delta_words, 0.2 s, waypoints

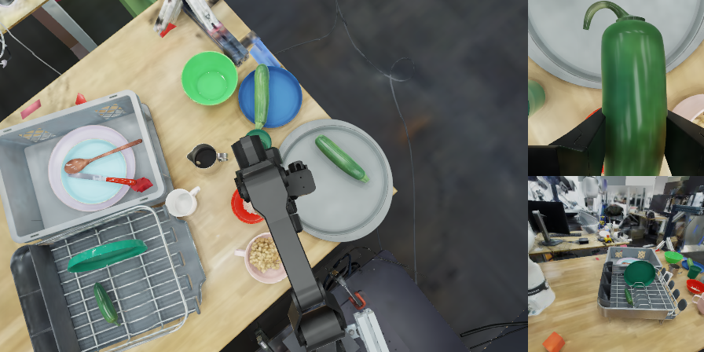R 40 851 61, 24 97 4, 28 -3 -96, 29. Camera 1054, 0 99 12, 100 0 0

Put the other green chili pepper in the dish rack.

R left 77 down 1 near 21 tipnear 1 ccw 21 tipright 2 close 4
